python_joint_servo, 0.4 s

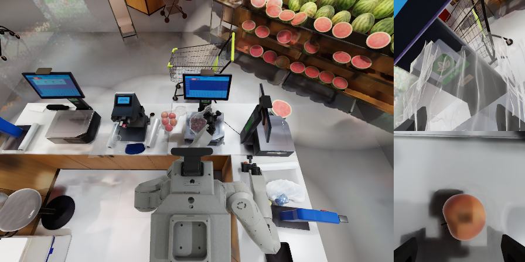R joints 40 -29 -18 116 -27 -52 7, 320 -444 54, 47 2 -88, 3 -100 -1, 74. L joints 24 -6 -38 -77 -28 42 -13, 738 -130 272, 97 -4 -25, -20 -71 -67, 61. Camera -111 -24 1471, 48 1 -88, 0 -100 -1
right.servo_j([0.699, -0.501, -0.313, 2.017, -0.480, -0.913, 0.123])
right.gripper.move(0.074)
left.servo_j([0.424, -0.107, -0.656, -1.342, -0.489, 0.729, -0.223])
left.gripper.move(0.061)

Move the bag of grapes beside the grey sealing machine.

right.servo_j([0.633, -0.551, -0.227, 1.923, -0.537, -0.856, 0.062])
right.gripper.move(0.072)
left.servo_j([0.487, -0.102, -0.679, -1.260, -0.409, 0.699, -0.271])
